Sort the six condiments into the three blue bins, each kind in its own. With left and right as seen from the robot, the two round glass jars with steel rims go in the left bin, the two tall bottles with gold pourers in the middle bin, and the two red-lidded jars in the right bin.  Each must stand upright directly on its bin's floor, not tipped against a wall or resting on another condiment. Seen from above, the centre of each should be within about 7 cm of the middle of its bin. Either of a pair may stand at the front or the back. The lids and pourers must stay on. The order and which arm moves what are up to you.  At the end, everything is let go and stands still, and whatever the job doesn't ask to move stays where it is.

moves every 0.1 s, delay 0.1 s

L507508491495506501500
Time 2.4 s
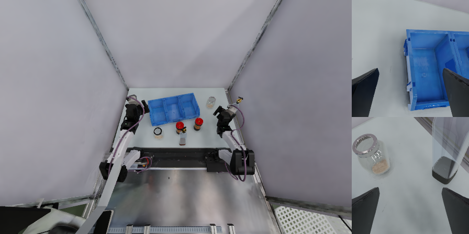C559 R600703385545526586585516451088 L433679385494531595597481512088

L515515481490511503500
L521521472486516505500
L524522467485519506500
L527522466484521507500
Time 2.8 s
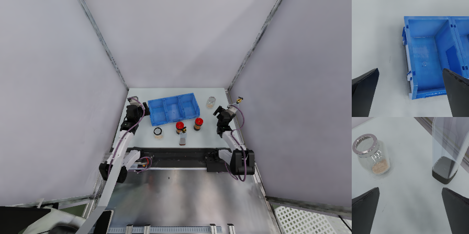C559 R600703385545526586585516451088 L438686378504543590599485503088

L528522466484522507500
L528521466485523508500
L527518466486523508500
L526515466487523509500
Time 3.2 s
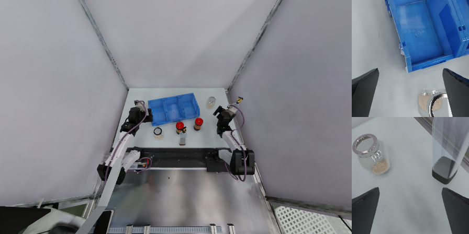C559 R600703385545526586585516451088 L445695368517559579598491485088

L525514466488522509500
L525513467488522509500
L524512468489522509500
L516505479493516507500
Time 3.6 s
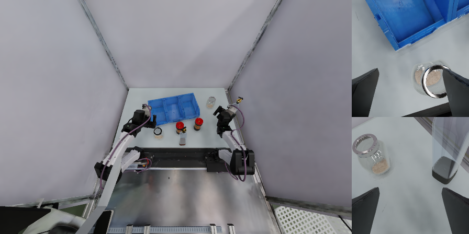C559 R600703385545526586585516451088 L452701359526570566595495468088

L514503481494514506500
L513502484495513506500
L515502483495514506500
L511498489497510504500
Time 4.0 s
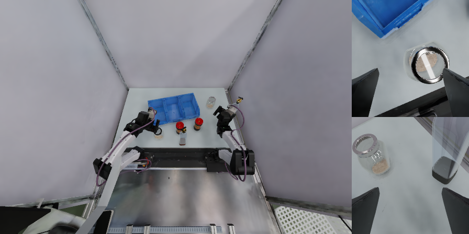C559 R600703385545526586585516451088 L456706352530578555589498454088

L508496491498508504500
L508495493499507503500
L509495493499508503500
L508495494499507503500
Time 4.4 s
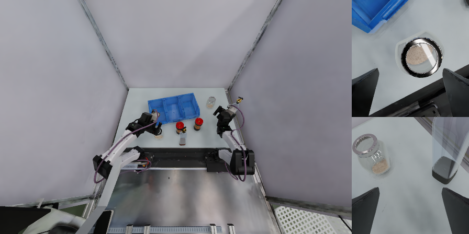C559 R600703385545526586585516451088 L458708349531581550586499449088

L507494495500506502500
L507494495500506502500
L507494495500506502500
L505494497500506502500
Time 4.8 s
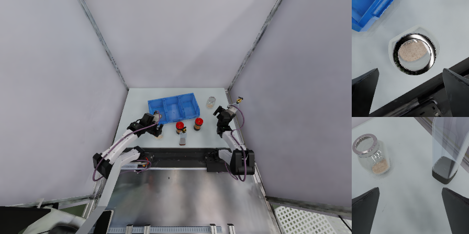C559 R600703385545526586586516451088 L460710347531583546583499444088

L504493499501504502500
L503491501502503501500
L503490501502502500500
L502490502
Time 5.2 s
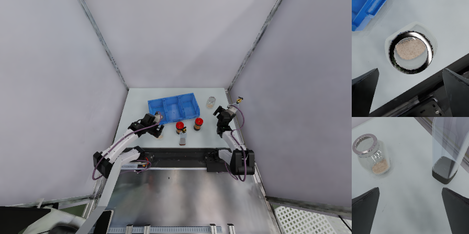C559 R600703385545526586586516451088 L460710346531584544582499443088

L502490502
L502491502
L501494501
L500498501
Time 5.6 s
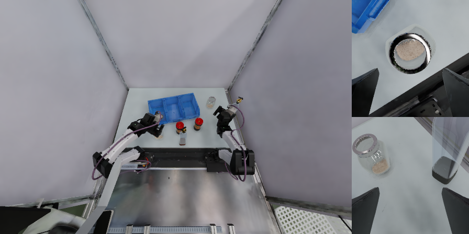C559 R600703385545526586586516451088 L461708347532583545581500442088

hold
hold
hold
hold
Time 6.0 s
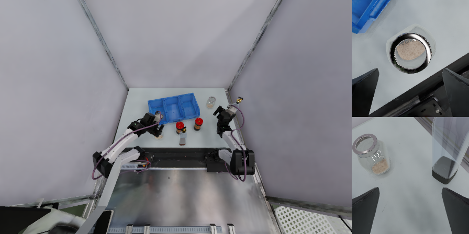C559 R600703385545526586586516451088 L461708347532583545581501442088

hold
L503509503
L505518505
L506524507
L504524505
L504523505
L504519505
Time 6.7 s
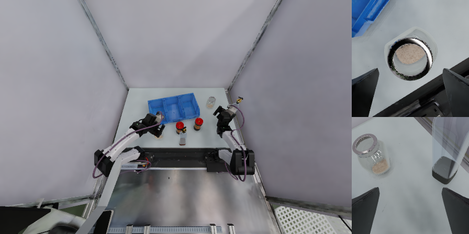C559 R600703385545526586586516451088 L462712348532584545581501442088

L504520505
L503520504
L503519503
L503518503
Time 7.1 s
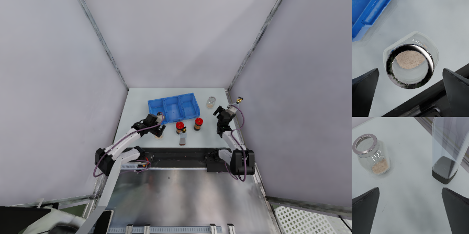C559 R600703385545526586586516451088 L463715350532583545581501442088

L503518502
L502517502
L501515501
L500513500
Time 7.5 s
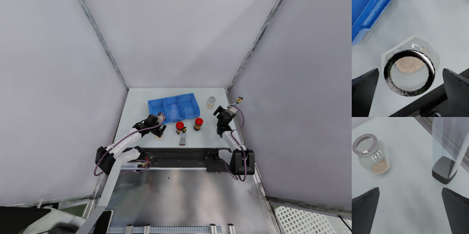C559 R600703385545526586586516451088 L464718351532583546581501441088

L500511499
L499511498
L498511498
L498511498
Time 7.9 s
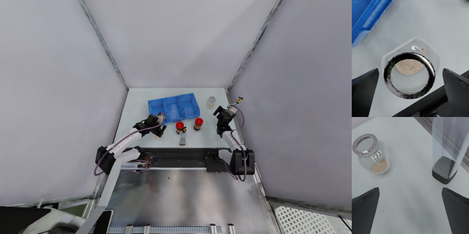C559 R600703385545526586586516451088 L464718351532583546581501441088

L498509498
L499505499
L500502500
hold
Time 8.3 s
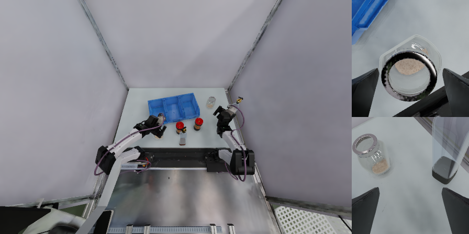C559 R600703385545526586586516451088 L464720350532583545581501441088

hold
hold
hold
L500500500500500500460
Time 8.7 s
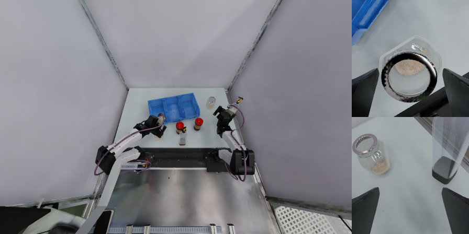C559 R600703385545526586586516451088 L464720350532583546581501441088

L500500500500500500460
L500500500500500500460
L500500499500500500460
L500500499500500500460
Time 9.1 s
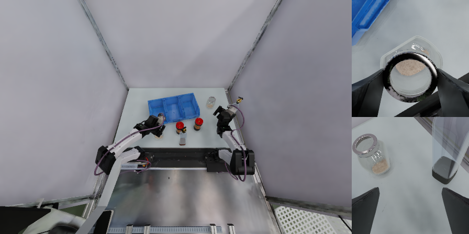C559 R600703385545526586586516451088 L464720350532583546581501442068

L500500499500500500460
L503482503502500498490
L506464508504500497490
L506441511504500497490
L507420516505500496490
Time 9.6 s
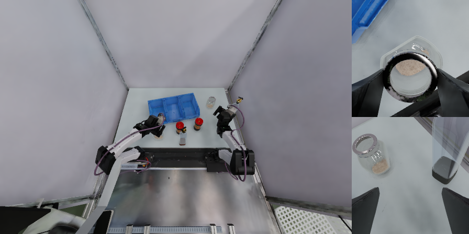C559 R600703385545526586586516451088 L464717350531584545581501442068

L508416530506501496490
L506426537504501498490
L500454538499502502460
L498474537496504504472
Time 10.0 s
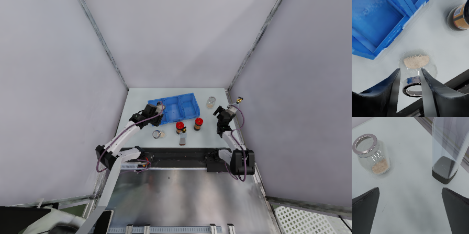C559 R600703385545526586586516451088 L468692363534578552583501444021

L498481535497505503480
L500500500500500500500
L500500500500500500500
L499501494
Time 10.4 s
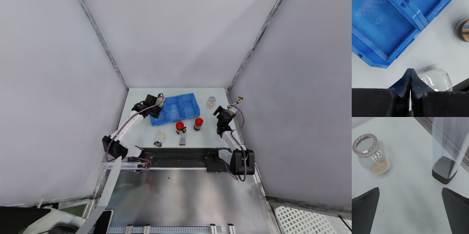C559 R600703385545526586586516451088 L467693368532582548583501444000

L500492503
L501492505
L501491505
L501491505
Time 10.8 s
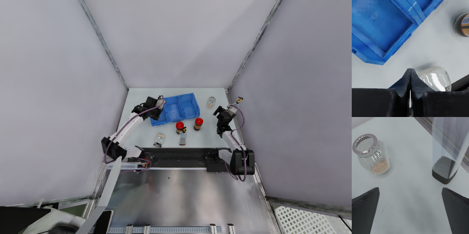C559 R600703385545526586586516451088 L467693368532582548583501444000

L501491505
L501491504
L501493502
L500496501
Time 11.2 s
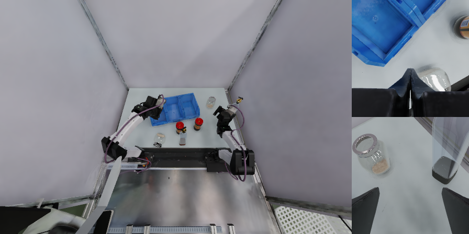C559 R600703385545526586586516451088 L467691369533580550583501444000

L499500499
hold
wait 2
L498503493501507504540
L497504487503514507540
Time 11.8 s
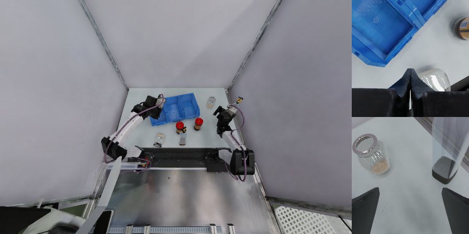C559 R600703385545526586586516451088 L467691369532581550583501444007

L497505482505520510540
L496505477506523512540
L498507472505526513540
L499508472505526514532
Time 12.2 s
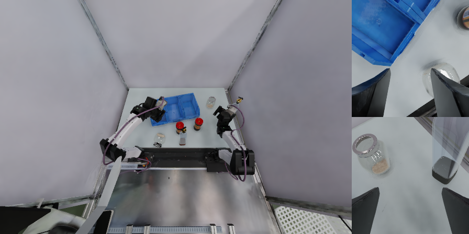C559 R600703385545526586586516451088 L467690365534580549571512431078

L499509472504526515510
L499509472504526516505
L498508471504525516500
L497508471505524517500
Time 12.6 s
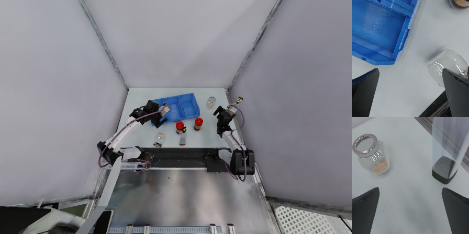C559 R600703385545526586586516451088 L468689359537582544550523416087

L496508471505524518500
L495508472505523518500
L495508473504523519500
L494508474504522519500
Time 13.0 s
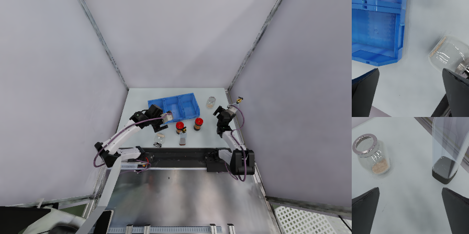C559 R600703385545526586586516451088 L470689350535585540522534409087

L494508475504522519500
L494506476505521519500
L493506478506521519500
L493506480506521519500
